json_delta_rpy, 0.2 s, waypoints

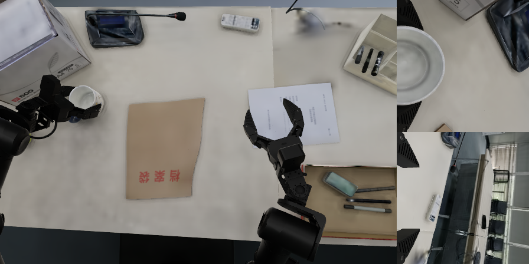R 481 -334 230, 92 25 -32, 28 -96 7, 94. L 561 253 35, 45 -31 -84, -57 -82 0, 101. Camera 295 -196 977, 15 6 -99, 1 -100 -6

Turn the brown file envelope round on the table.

{"right": {"position": {"x": 9.3, "y": 49.8, "z": -25.1}, "rotation": {"roll": -17.9, "pitch": 5.3, "yaw": 6.2}, "grip": 0.49}, "left": {"position": {"x": -1.2, "y": 0.2, "z": -1.3}, "grip": 1.00}}
